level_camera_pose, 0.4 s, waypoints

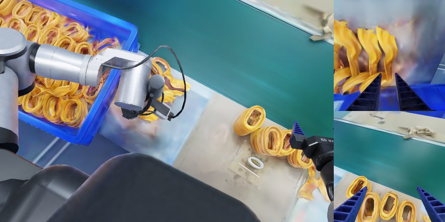R 403 657 124, 13 60 79, 99 -1 -15, 103. L -103 811 222, -6 100 3, -46 0 -89, 29. Camera 870, 0 97 25, 100 0 0
R601664281513560579599499485103 L474703305494600503454500411029

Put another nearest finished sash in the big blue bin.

L474708305494600503455500411030
